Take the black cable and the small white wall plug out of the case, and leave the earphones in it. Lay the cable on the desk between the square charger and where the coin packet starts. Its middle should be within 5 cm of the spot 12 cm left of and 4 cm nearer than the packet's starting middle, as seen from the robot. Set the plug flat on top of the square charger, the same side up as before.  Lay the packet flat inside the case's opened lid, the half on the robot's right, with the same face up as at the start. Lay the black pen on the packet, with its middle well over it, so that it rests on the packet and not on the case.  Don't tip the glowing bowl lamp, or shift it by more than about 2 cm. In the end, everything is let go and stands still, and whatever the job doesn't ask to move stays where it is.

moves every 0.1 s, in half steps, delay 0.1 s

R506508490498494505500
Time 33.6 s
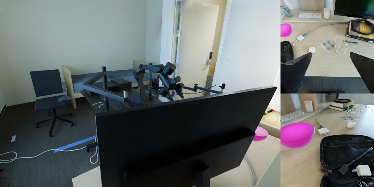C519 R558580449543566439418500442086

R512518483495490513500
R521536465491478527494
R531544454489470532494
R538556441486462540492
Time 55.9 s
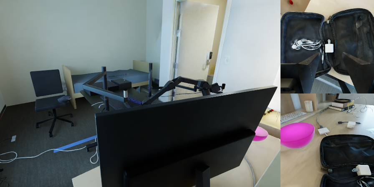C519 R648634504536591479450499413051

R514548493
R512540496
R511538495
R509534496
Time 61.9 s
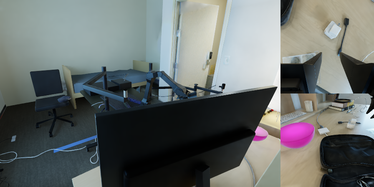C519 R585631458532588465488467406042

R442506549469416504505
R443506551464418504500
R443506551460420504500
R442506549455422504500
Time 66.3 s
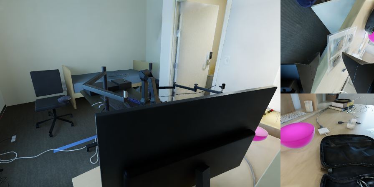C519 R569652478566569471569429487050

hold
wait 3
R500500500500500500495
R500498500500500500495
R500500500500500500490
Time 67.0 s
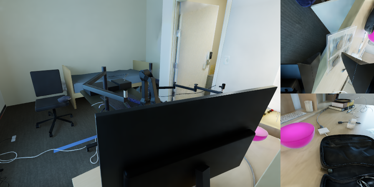C519 R569651478566569471569428487045

R500500500500500500490
R501500502500500500490
R499502503501500502490
R498500501500500500490
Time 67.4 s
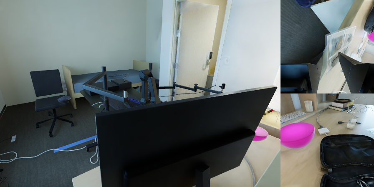C519 R570651478567568470568428488027

R498502501501500502494
R498504501501500502495
R500500500500500500495
R500488500500500500505
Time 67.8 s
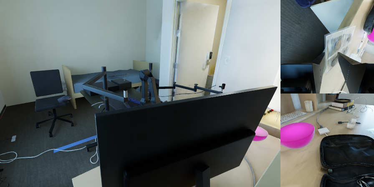C519 R570651478567568471568428487026

R500476500
R501468497
R502468499500500500505
R505466497
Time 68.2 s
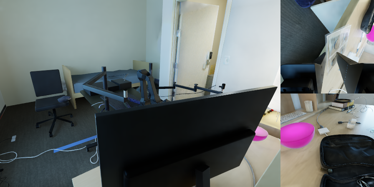C519 R569646478566569471569429486020

R508464498499500498505
R513462498497500499505
R513464496497500499505
R515466495499500498505
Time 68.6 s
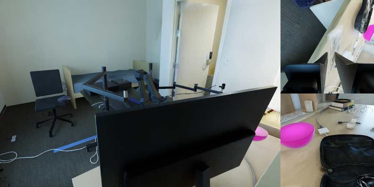C519 R571640478565570470569429487013

R515466495
R519468497499500498505
R520468495
R520464495499500498505
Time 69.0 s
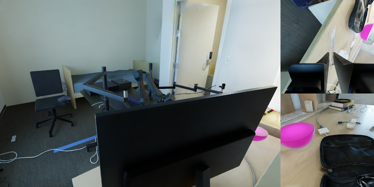C519 R574635477566569471569429487007

R516462496
R508448498499500498505
R504438500
R502444499
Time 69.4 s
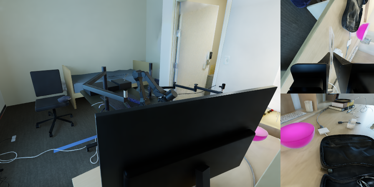C519 R576627476566570471569429487004

R502456499499500498505
R502476499
R502488499
R502496499
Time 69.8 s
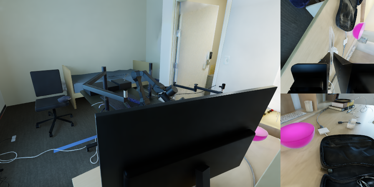C519 R576621476566570471569429487004

R502496499
R502496499
R502494499
R502494499
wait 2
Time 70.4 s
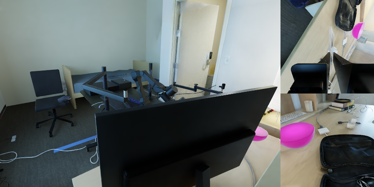C519 R576621476566569470569429487004

hold
R520498504
R538496506501498502500
R572492509504500503500
R596490513504502504500
R620488517504506504500
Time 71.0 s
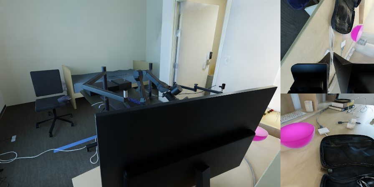C519 R590619478565571472570430486004

R631486516503508505500
R635486516502514504500
R635486516501516502500
R632488515500520500500
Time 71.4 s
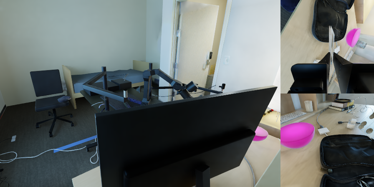C519 R616617481560573468571432479004

R629488517497522499500
R611502512497520499500
R596514508498518496500
R561538501499510498500
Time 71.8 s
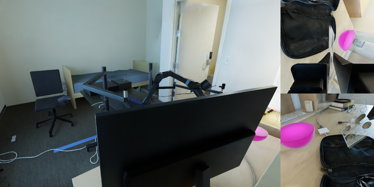C519 R640618484556572459567431472004

R535550498
R514548497
R505538497
R499518498
